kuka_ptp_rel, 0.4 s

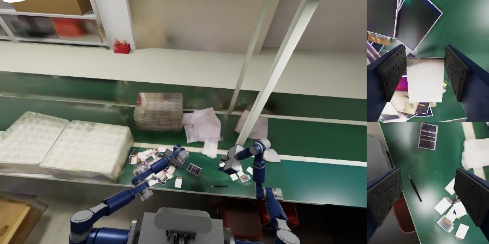R joints -40 77 81 -103 46 130 -39, 451 -216 255, 19 30 -93, 95 -30 10, 58. L joints -137 -117 134 -42 -9 93 -24, 520 93 41, 9 9 -99, -41 -90 -12, 42. Camera -60 7 1227, 65 3 -76, 8 -100 3

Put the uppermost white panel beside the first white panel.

R: GRIP(56.7)
L: PTP_REL {A1 10.08, A2 -5.80, A3 2.86, A4 -7.71, A5 7.96, A6 1.19, A7 -21.60}
L: GRIP(31.3)
